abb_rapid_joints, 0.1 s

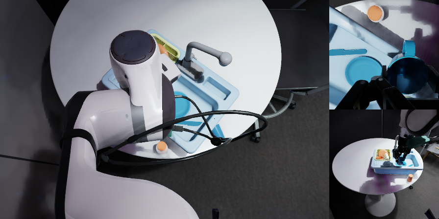R joints 13 17 -4 -116 3 133 14, 591 97 162, 0 1 -100, 12 99 1, 59. Camera 392 44 821, 29 0 -96, 0 -100 0
MoveAbsJ [12.9,16.6,-4.0,-115.6,2.9,132.6,14.2], vmax, fine, tool0;
g_MoveTo 59.1;

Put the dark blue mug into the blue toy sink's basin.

MoveAbsJ [6.8,13.6,-5.6,-120.3,2.6,134.1,-2.2], vmax, fine, tool0;
g_MoveTo 18.7;
